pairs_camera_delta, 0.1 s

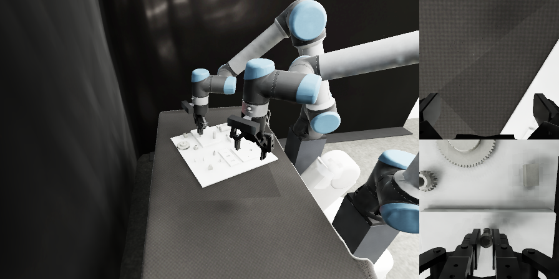R -47 -45 1175, -2 83 56, -45 -51 73, 12. L 134 44 785, 1 82 58, -81 -33 49, 85. Camera 696, -1 -82 -57

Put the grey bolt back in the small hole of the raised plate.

R: position x=+1 y=+2 z=+2 rotation rx=+0.0 ry=+0.1 rz=-0.1 grip=-11 | L: position x=+0 y=+0 z=+0 grip=+1
